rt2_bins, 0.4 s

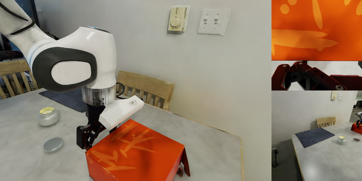R 542 -165 69, -2 2 -100, -100 4 2, 88. Camera 321 -436 416, 76 51 -41, 57 -82 3

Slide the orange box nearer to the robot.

0 123 129 143 129 128 136 0
